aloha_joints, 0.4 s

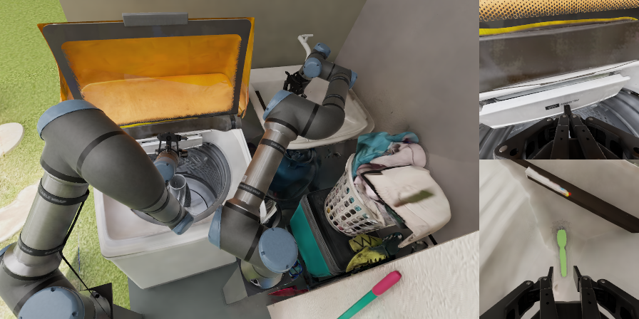R joints 48 -22 33 -88 -80 -160, 731 -692 837, -4 27 -96, 89 44 9, 37. L joints 33 -49 126 -206 -61 -32, 543 -74 845, 71 -20 -68, -27 -96 0, 1. Camera -126 -5 1818, 48 -28 -83, -30 -94 15
[0.578, -0.864, 2.206, -3.587, -1.062, -0.553, 0.01, 0.839, -0.390, 0.569, -1.534, -1.395, -2.794, 0.42]

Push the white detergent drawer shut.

[0.600, -0.855, 2.178, -3.577, -1.075, -0.534, 0.01, 0.844, -0.319, 0.487, -1.519, -1.401, -2.823, 0.44]
